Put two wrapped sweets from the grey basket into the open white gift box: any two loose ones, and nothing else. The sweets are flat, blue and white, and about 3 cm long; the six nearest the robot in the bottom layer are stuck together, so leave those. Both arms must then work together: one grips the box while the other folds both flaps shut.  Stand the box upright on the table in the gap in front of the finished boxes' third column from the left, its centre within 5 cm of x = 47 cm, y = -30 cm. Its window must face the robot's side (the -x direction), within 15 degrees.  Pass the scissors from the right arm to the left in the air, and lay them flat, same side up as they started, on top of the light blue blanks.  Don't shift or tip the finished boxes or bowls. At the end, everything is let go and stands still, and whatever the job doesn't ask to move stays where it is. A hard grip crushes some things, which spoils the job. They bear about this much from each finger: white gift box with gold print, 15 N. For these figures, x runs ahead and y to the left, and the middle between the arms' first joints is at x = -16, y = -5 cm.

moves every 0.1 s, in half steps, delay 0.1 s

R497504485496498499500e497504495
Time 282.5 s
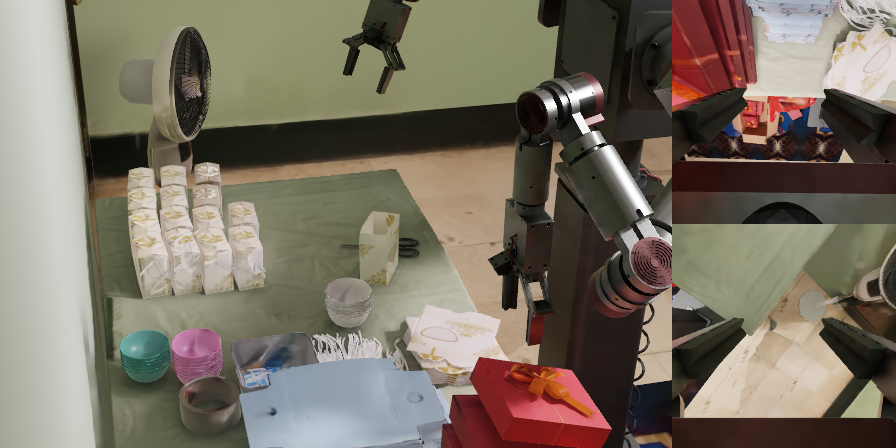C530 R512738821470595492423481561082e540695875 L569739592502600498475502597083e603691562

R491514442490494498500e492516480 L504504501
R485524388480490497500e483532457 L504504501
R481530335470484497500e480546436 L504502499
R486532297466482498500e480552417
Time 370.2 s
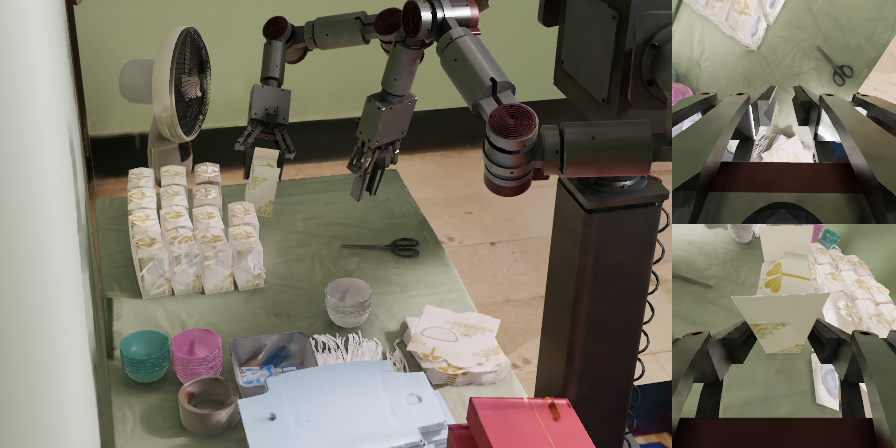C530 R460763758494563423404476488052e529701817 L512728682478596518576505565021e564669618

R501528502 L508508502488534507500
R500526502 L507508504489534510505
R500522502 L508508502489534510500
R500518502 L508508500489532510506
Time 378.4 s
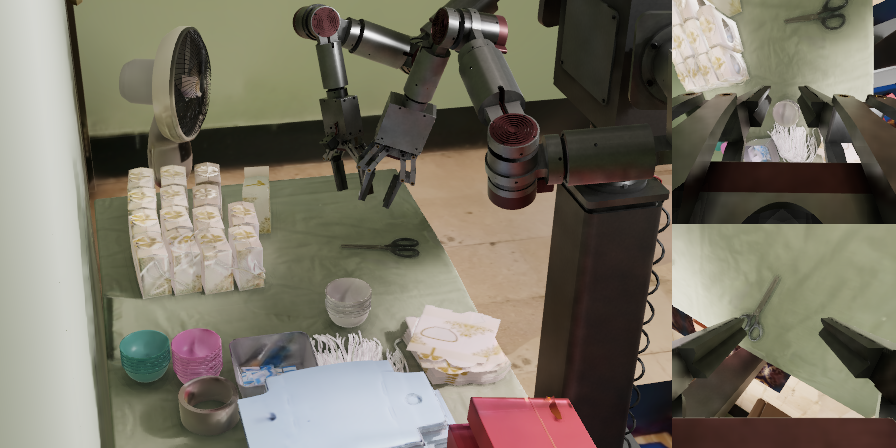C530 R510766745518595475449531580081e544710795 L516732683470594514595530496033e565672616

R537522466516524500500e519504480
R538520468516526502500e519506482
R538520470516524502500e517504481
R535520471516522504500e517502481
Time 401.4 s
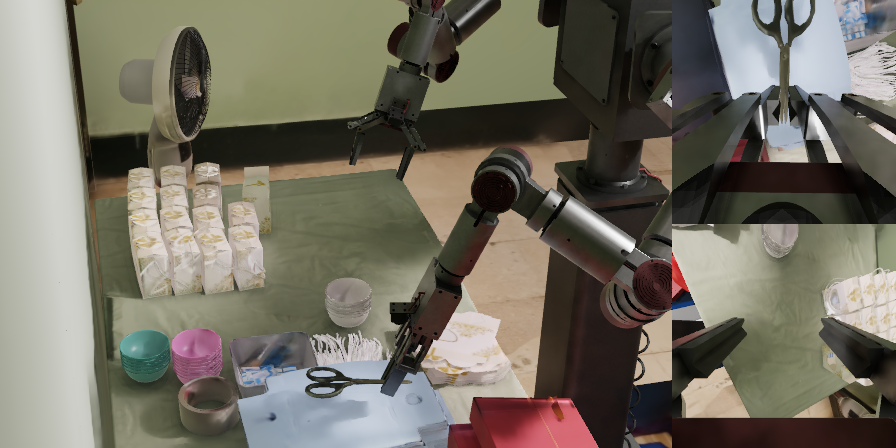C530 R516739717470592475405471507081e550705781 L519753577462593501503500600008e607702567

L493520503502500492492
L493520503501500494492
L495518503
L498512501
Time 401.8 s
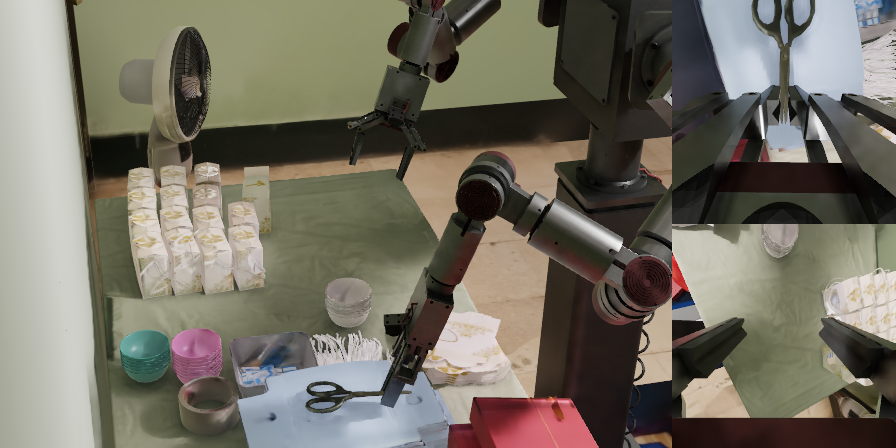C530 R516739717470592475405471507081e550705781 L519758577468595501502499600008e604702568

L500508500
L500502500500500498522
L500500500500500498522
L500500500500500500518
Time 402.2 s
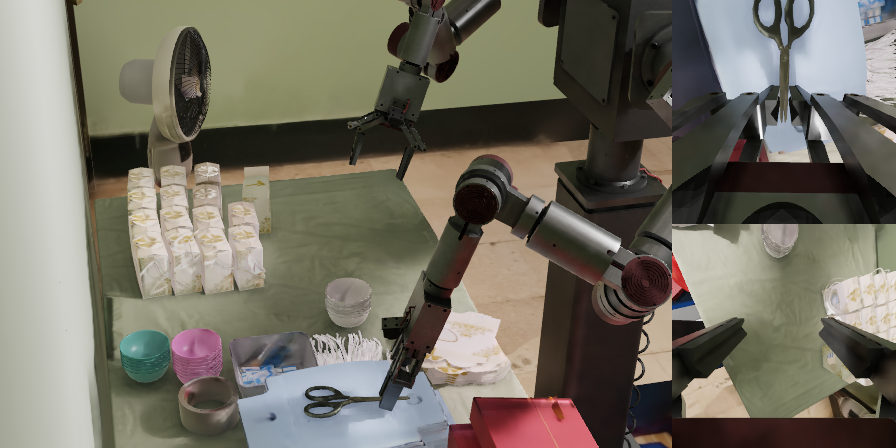C530 R516739717470592475405471507081e550705781 L519759577468595502502499600018e604702569

hold
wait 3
L500496500
L502492500
L504484501
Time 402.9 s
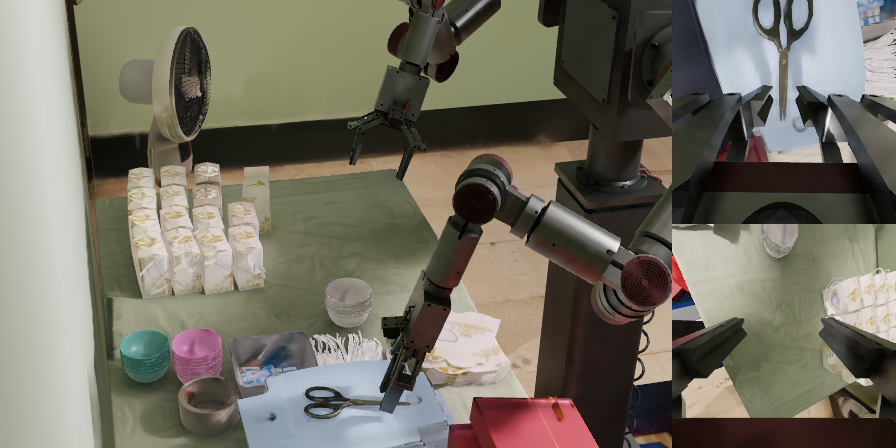C530 R516739717470592475405471507081e550705781 L519759577468595502502499600028e604702569

L506478501
L506474501
L508474502
L508476502
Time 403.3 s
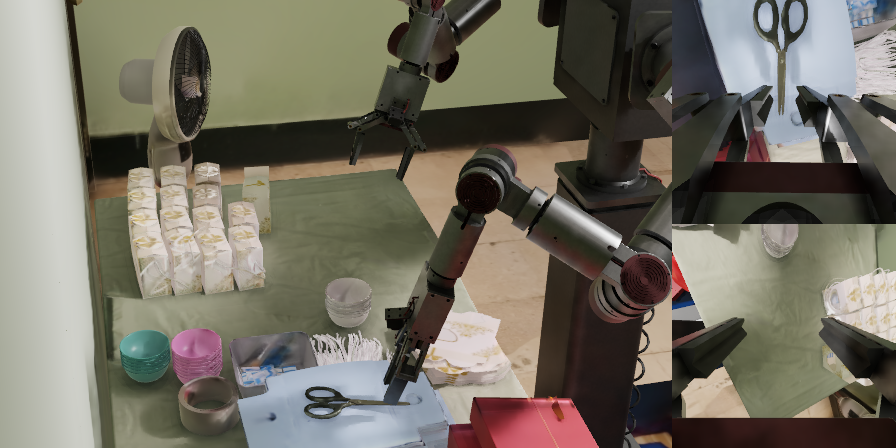C530 R516739717470592475405471507081e550705781 L521755578469595502503499600028e603701568

L510476502
L512476503
L512476503
L512476501
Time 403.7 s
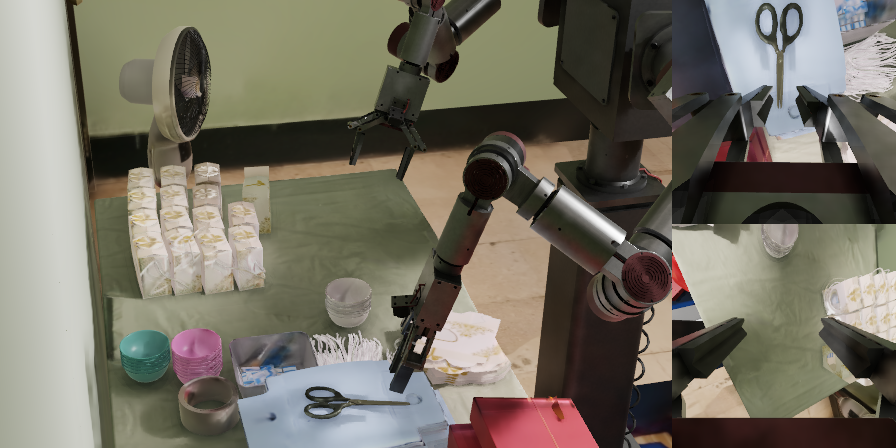C530 R516739717470592475405471507081e550705781 L523750578469595502503499600028e603700567

L512476501
L512478503
L512478503
L508484502
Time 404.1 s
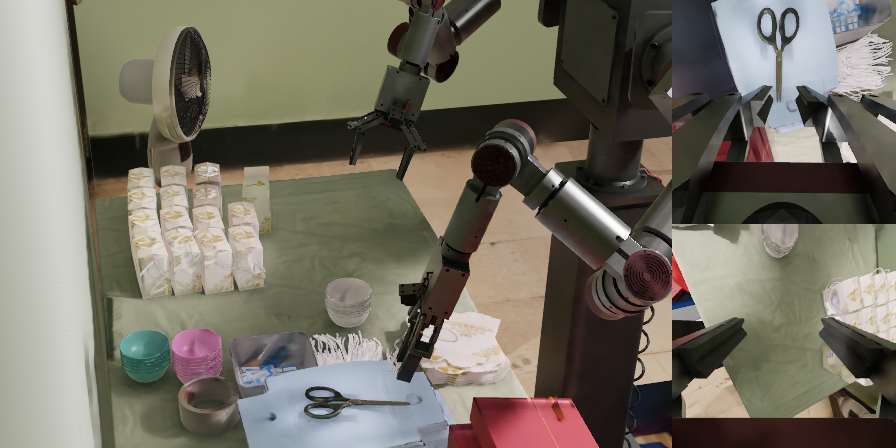C530 R516739717470592475405471507081e550705781 L525746579469595502503499600028e603698566

L506488501
L502494500
hold
hold
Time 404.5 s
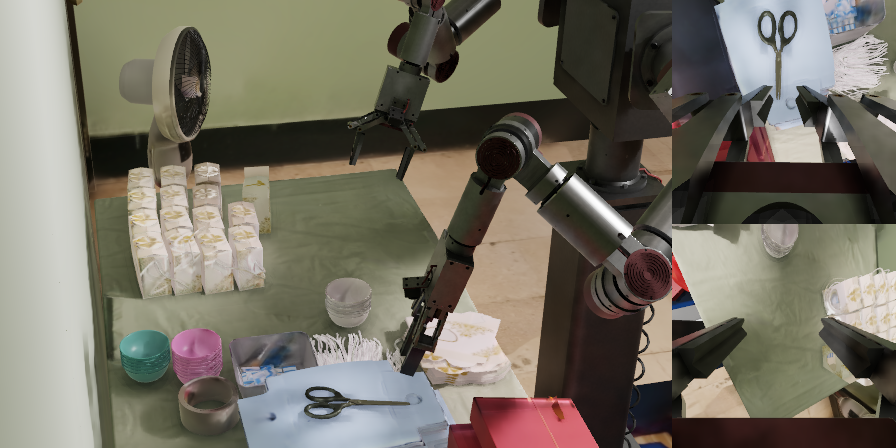C530 R516739717470592475405471507081e550705781 L526744579469595502503499600028e603698566

hold
hold
hold
hold
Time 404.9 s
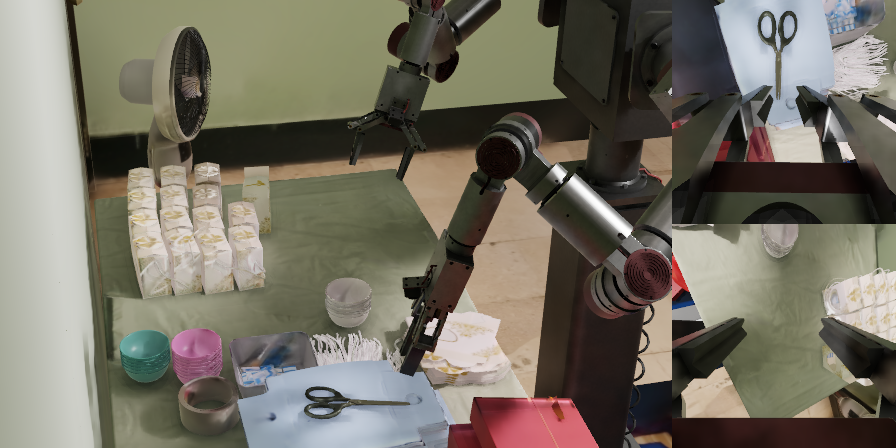C530 R516739717470592475405471507081e550705781 L526744579469595502503499600028e603698566

hold
hold
hold
hold
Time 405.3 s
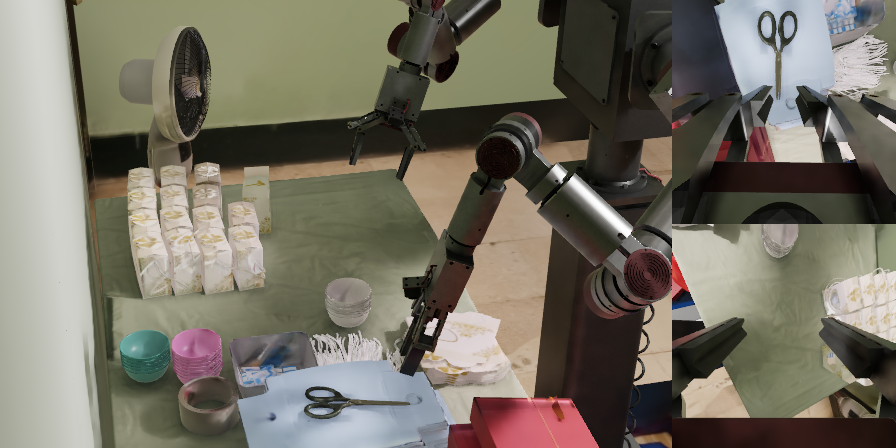C530 R516739717470592475405471507081e550705781 L526744579469595502503499600028e603698566

hold
hold
hold
hold
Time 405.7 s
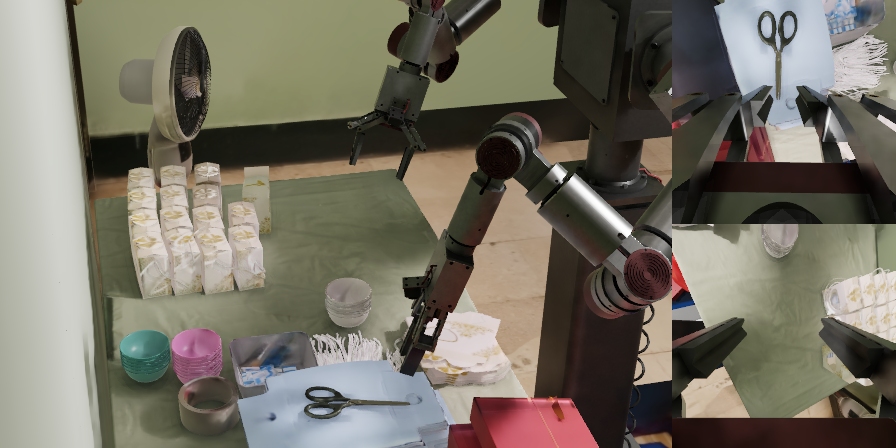C530 R516739717470592475405471507081e550705781 L526744579469595502503499600028e603698566

done
